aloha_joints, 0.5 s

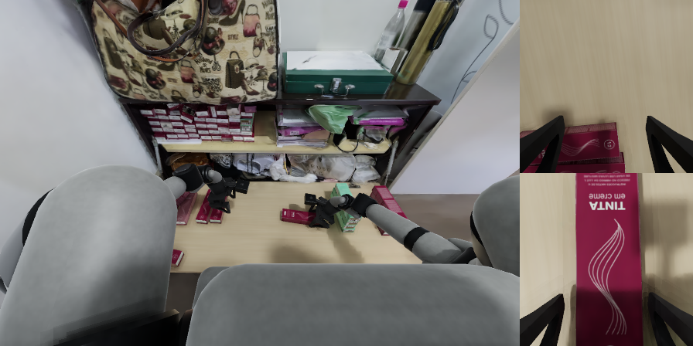R joints -7 39 -28 -88 -15 12 -57, 465 -157 27, 5 51 -86, 98 -18 -4, 69. L joints -12 52 -28 -112 -24 16 -76, 461 176 141, -6 -31 -95, -99 17 1, 68. Torso joints 11. Base. Camera 65 61 718, 70 0 -72, 0 -100 0
[-0.214, 0.904, -0.490, -1.949, -0.417, 0.275, -1.326, 0.75, -0.123, 0.677, -0.491, -1.534, -0.257, 0.212, -1.002, 0.77, 0.011, 0.000, 0.000, 0.000]

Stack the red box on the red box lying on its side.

[-0.214, 0.904, -0.490, -1.949, -0.417, 0.275, -1.326, 0.77, -0.123, 0.661, -0.495, -1.517, -0.271, 0.204, -0.999, 0.57, 0.011, 0.000, 0.000, -0.001]
